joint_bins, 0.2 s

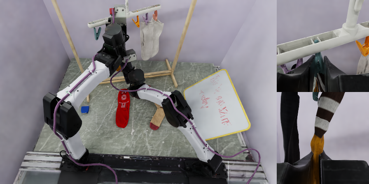R joints 47 147 118 68 17 -13, 513 158 313, 72 35 60, 43 -90 1, 4. L joints -27 101 99 12 -35 7, 518 155 432, 98 14 14, 14 -99 -1, 16. Camera -126 46 831, 57 0 -82, 4 -100 3

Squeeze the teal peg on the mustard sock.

129 126 120 135 129 128 0 128 128 128 127 128 128 0
